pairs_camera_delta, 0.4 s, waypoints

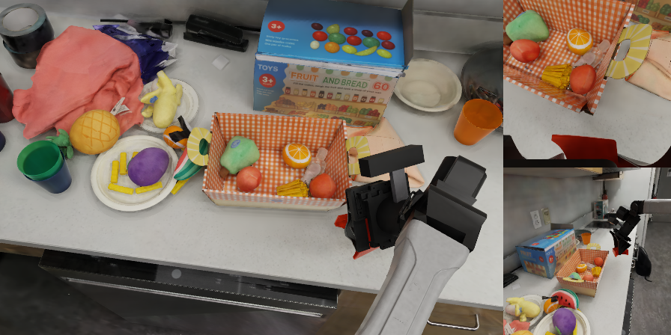R 191 106 722, -31 -9 95, 93 -24 28, 55. Camera 769, 0 -51 -86

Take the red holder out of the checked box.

position x=+4 y=+12 z=+19 rotation rx=+4.1 ry=+0.1 rz=-2.5 grip=-11
